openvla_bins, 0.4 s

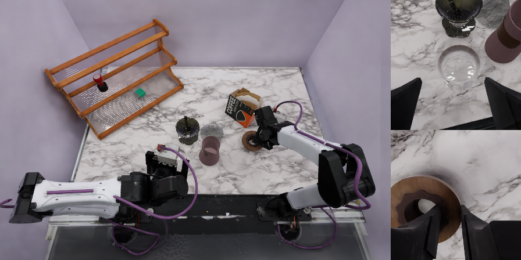R 294 57 915, 24 5 97, 87 43 -24, 30. L -85 117 749, 20 -56 80, 97 21 -10, 90. Camera 852, 0 -49 -87

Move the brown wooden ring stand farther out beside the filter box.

127 125 118 128 128 128 0 133 124 159 129 129 130 255
